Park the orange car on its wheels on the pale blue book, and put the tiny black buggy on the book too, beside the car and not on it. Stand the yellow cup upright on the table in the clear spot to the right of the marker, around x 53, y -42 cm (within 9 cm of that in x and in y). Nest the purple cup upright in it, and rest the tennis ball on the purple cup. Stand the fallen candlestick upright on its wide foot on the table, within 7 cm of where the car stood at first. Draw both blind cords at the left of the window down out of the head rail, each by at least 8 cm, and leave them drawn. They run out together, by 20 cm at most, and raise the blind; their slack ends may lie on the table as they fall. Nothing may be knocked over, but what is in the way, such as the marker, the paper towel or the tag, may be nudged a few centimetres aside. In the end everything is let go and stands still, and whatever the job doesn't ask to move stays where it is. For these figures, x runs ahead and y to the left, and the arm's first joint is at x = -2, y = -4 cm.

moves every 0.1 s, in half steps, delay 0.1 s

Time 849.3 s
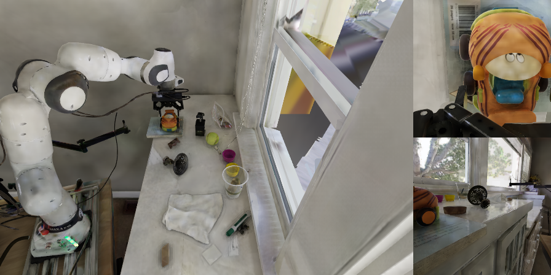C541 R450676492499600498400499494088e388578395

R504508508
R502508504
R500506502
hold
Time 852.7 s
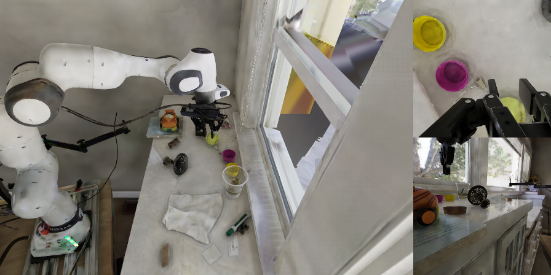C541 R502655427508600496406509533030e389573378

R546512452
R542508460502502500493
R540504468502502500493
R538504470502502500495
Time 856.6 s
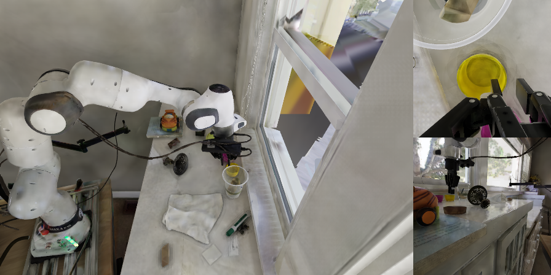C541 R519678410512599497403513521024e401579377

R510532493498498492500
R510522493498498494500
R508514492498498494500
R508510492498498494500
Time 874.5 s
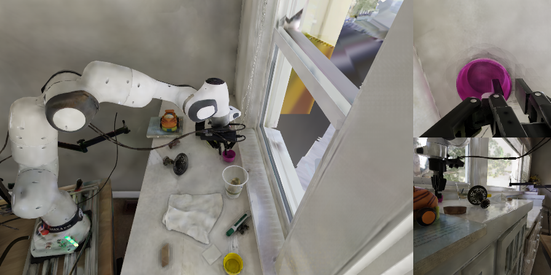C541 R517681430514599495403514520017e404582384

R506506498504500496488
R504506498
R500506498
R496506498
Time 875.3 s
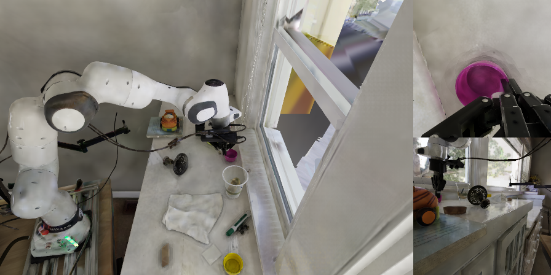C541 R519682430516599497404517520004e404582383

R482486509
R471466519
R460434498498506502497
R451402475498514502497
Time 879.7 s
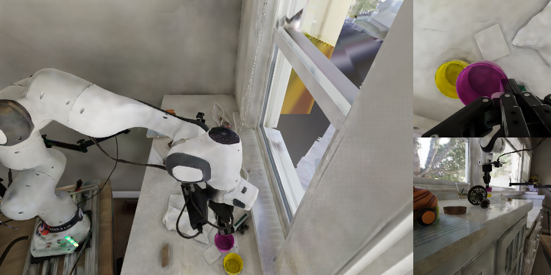C541 R510668331502599485473515595004e394574362

R541486480498510496497
R539484484498508496497
R537480488500506496497
R534478494500504496497
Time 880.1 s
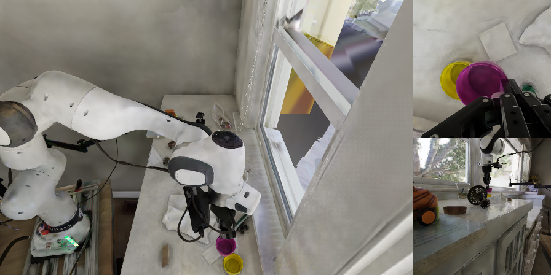C541 R511669329502599485475515596004e395575362

R532476496500504496497
R530476496498504496497
R530476496
R526478495
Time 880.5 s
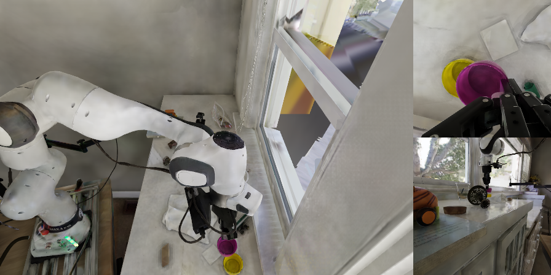C541 R513669329502599485476515596004e396575362

R520482499
R510488501
R502494504
R496498504
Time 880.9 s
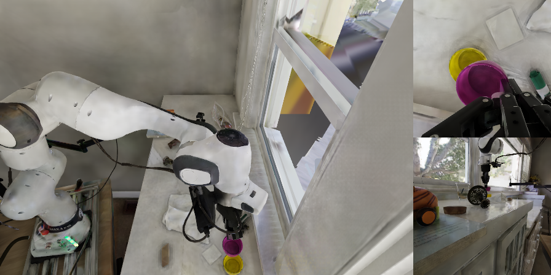C541 R516666328504599484477516596004e398576362

R494500504
R494500502
R496500500
hold
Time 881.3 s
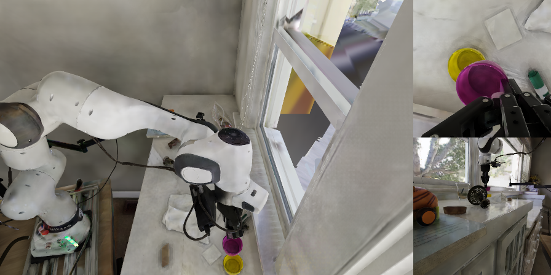C541 R516666328503599484477516596003e398577362

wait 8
R505516476
R512532453
R517538443
R519554451
R524564467
R523558481500494496497
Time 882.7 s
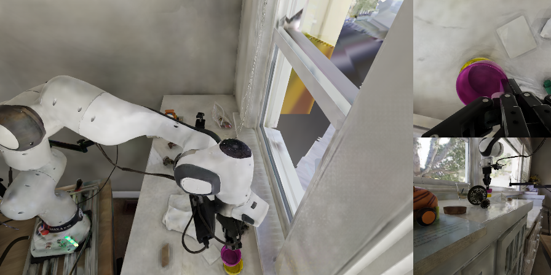C541 R515671323501599484479516596003e400578361

R521550489500494496497
R514544493502494496497
R514538493502496496497
R512524491502496496497
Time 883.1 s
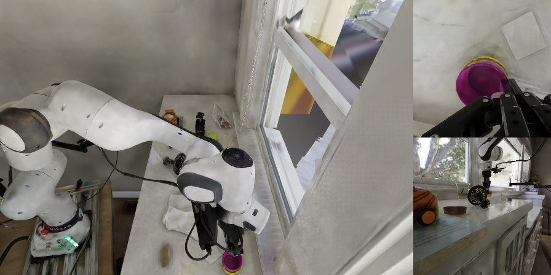C541 R516677322501599484479516596004e403579361

R512514491500496494497
R510508491500496494521
R510508491500496494521
R510508493500496496519
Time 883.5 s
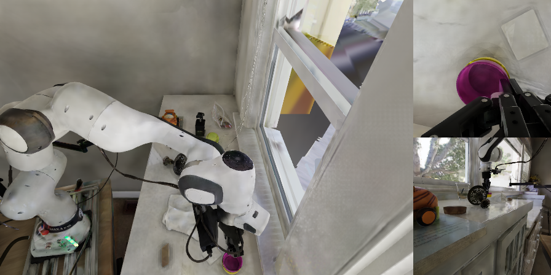C541 R517678322501599484479516596010e404580361

R508508492500496496510
R506508492
R506508496
R504506500
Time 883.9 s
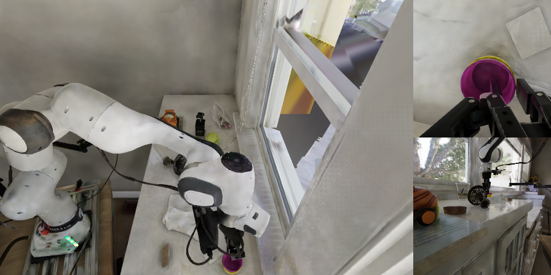C541 R517679321503599484478517596025e404580361

R504502504
R502500504
hold
hold
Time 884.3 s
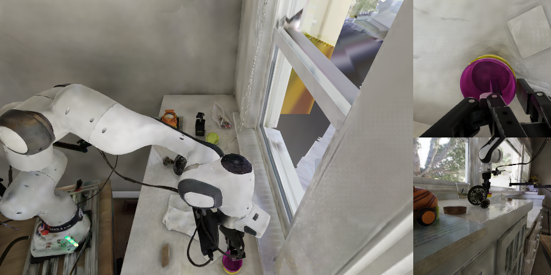C541 R518679321503599484477516596025e404580360

hold
R496456506
R491416514
R495412526508490492500
R492420536515482487500
R492452540521476481508
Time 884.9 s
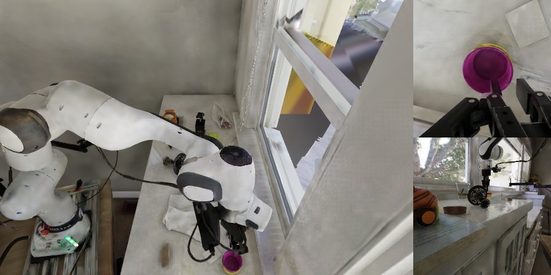C541 R520672322507599486475516596025e402579360

R492480538525472479508
R496500536525470477511
R496506534525468475500
R493504526517478483500
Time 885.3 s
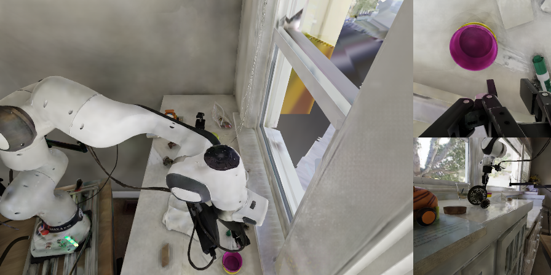C541 R522668328519598500464507593035e397576360

R493502526515480483500
R495498528513480483500
R496496530515480483500
R491496522511486489500
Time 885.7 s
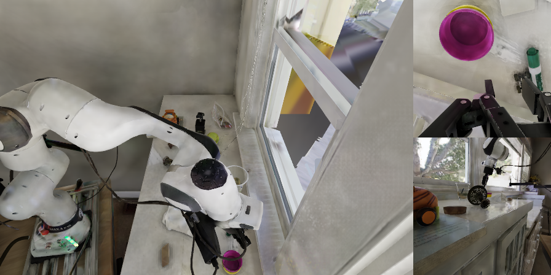C541 R523670331528595511454503589037e396575359

R491496520511486489508
R493496520511486489508
R495496524513484487506
R495496522511484487500
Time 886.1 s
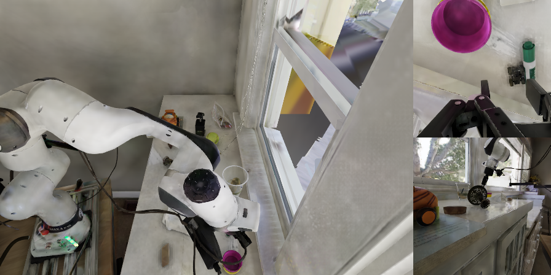C541 R524670333532593519448500585045e395575358

R493496516506490490500
R489496511502494494500
R490496509
R490494509
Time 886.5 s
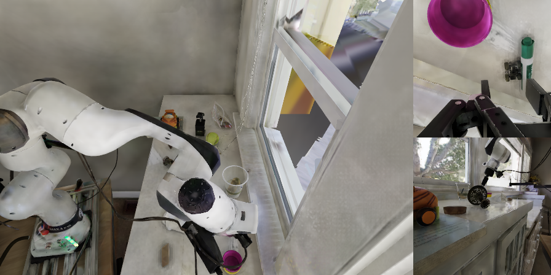C541 R525670334536590524444500583045e395575358

R488494509
R488494507
R488494507
R492494506
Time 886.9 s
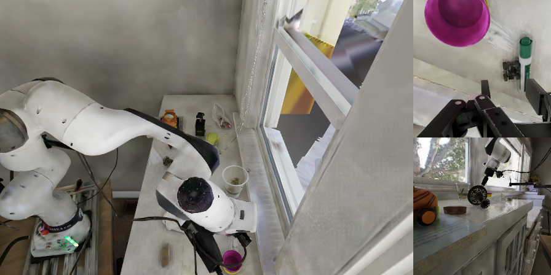C541 R524670335536590524443500582045e394575358

R494496504
hold
hold
R502504498
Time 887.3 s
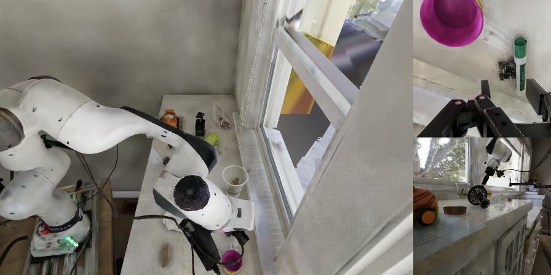C541 R523669336536590525443500582045e393574358

R504502498
R504502498
R504502498
R504502498
R504502498
R504502498
R508532500500500500471
R512558503500500500471
R514576505500500502474
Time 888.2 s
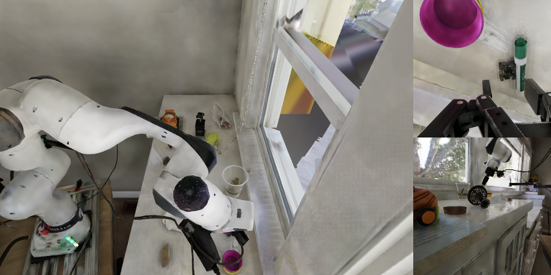C541 R523670336536590525443500582037e394574358

R514582507500500502484
R514572507500500502493
R512554505
R510540503
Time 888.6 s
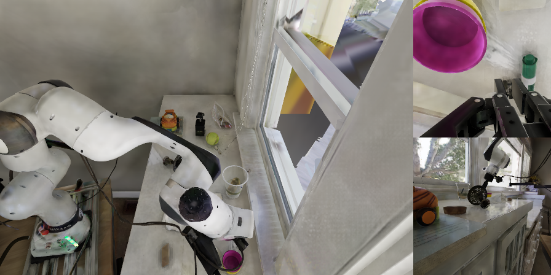C541 R524681336536590525443500582016e398577358

R508532502
R506524502
R506518502
R502512506500500500510
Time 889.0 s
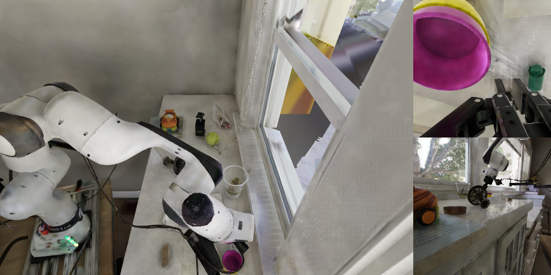C541 R525685337535590525443500582016e401578357

R498508508500500500510
R493506512500500500518
R489504513500500500510
R487502515500500500518
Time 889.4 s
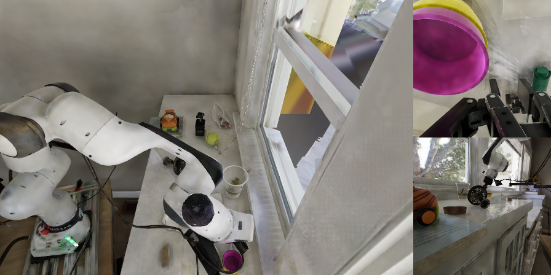C541 R525687337535590525443500582032e401578357

R485500517500500500509
R487496515500500498509
R487494513
R487494511
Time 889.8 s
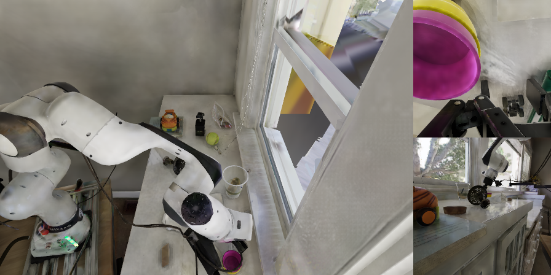C541 R524688338536590524443500582046e401578358

R490494509
R490494507
R492494508
R492494508
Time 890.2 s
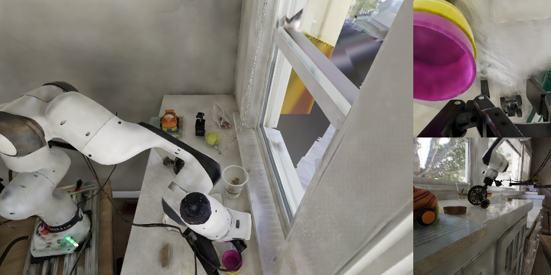C541 R524687339536590525443500582046e400578358

R494494506
R496496504
hold
hold
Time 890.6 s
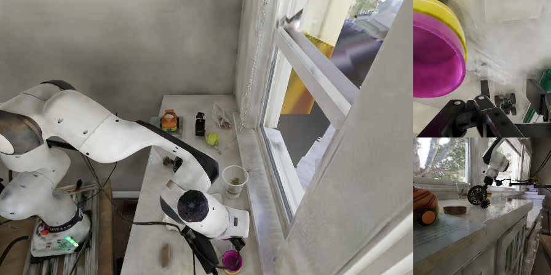C541 R523687340536590525443500582046e399577358

hold
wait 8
R512502507500506502500
R521504515500512502500
R519504513500512502500
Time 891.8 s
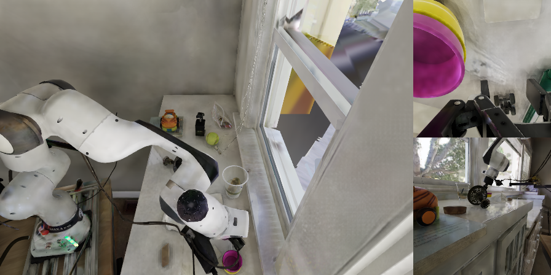C541 R523686340536590524444500583046e399577358

R523506515500514502500
R523508511500514502500
R524510509500516502500
R520510505500512502500
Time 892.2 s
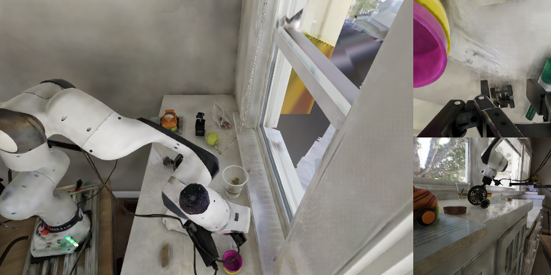C541 R525686343538590523448500585046e400577360

R520508505500512502500
R522508505500512502500
R524508505500514502500
R524508507498514504500
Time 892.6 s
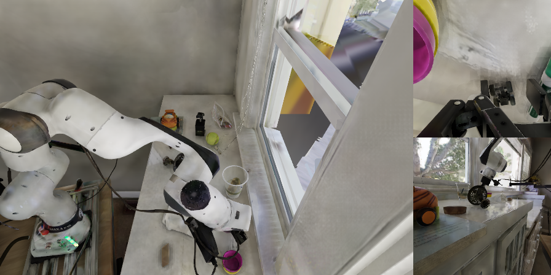C541 R527687345539589522452500588046e400578360

R522508505498510504500
R518506501498506504500
R514506495
R512506491
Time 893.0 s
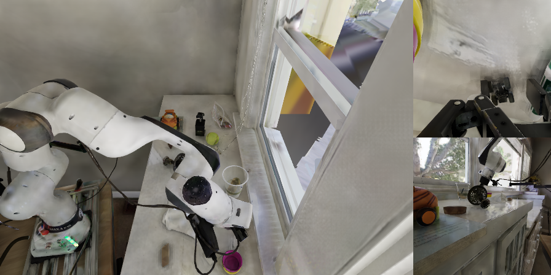C541 R528687346540589520455500589046e401578361

R512506491
R512506493
R512506495
R508504496
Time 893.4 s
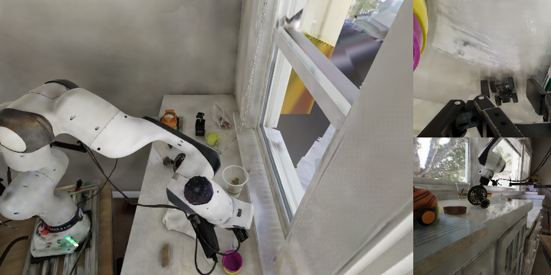C541 R529687346539590519456500590046e402578361

R504502498
hold
hold
R496500502
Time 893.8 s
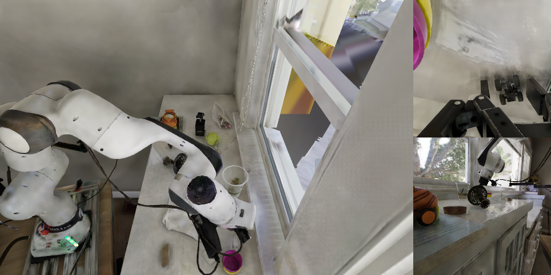C541 R530687345539590519457500590046e403579361

R496500502
R496500502
R496500502
R496500502
R496500502
R496500502
R496500502502500500460
R496500502502500500460
R496502500500500500460
R496502498500500500467
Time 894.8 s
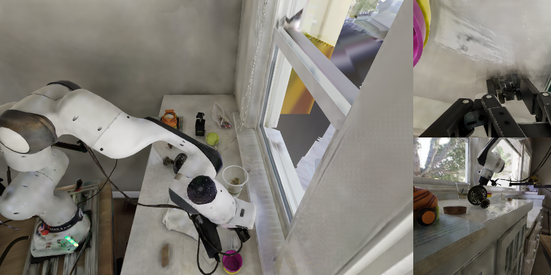C541 R530687345539590519456500590029e403579361

R494502498500500500475
R494502498500500500475
R494502498500500500475
R494502498
R494502498
R494502498
R496502500
R486488495
R478472491
R455450484
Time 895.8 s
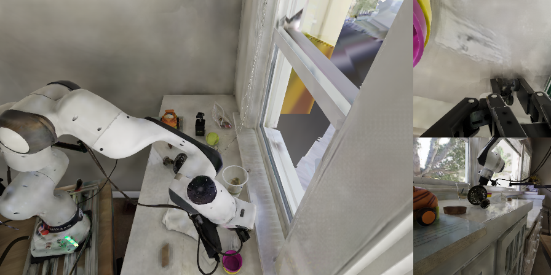C541 R530687345539590519457500590025e402579361

R435428479
R414404498
R399388519500496498490
R387382548
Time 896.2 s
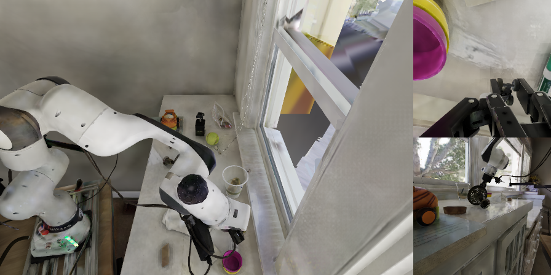C541 R523680342538591519456500590025e395575360

R380382568502494498490
R407412559
R419432564
R427448566500496498490
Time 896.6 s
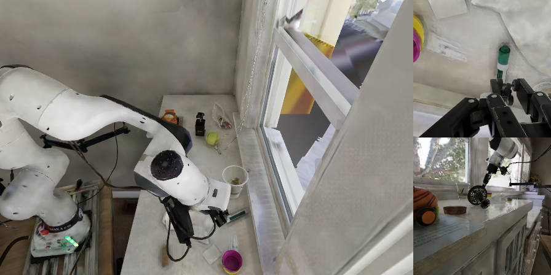C541 R511667347538591520454500589025e378569362

R428454572
R445462559
R445464563500496498490
R442468569
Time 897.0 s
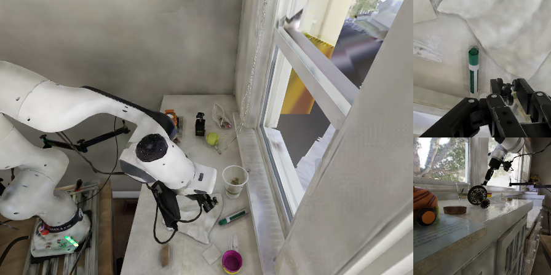C541 R501662356537591520452500588025e366567363

R436470579500496496490
R449472565
R446476569
R446478571500498496490
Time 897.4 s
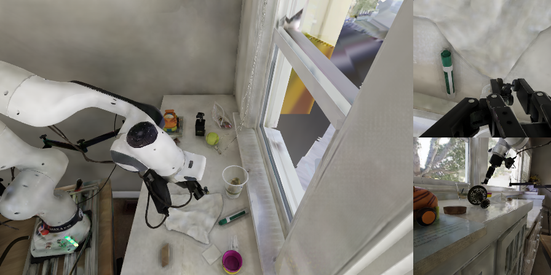C541 R493660365536591521450499587025e357567365

R442482581
R455482566
R455480568500498494490
R452480570500496494490
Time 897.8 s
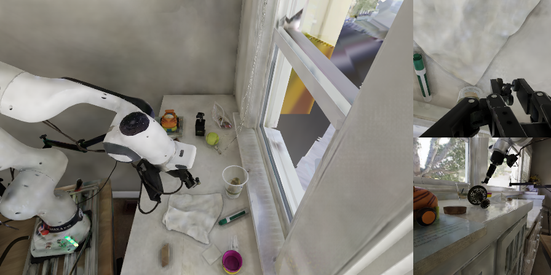C541 R486660374534591522449499586025e350568366

R446480579500496494490
R457480566500498494490
R455480568500498494490
R452480572502498494490
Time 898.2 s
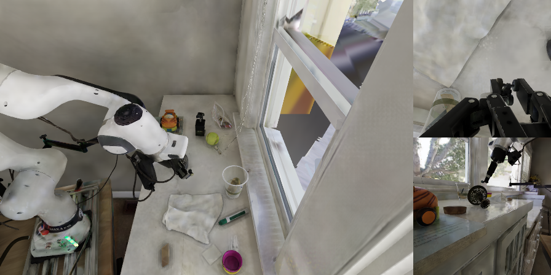C541 R479660384533592522446499584025e343569366

R446480581502498494490
R457480566502498494490
R454478570502498492490
R452478572502498492490
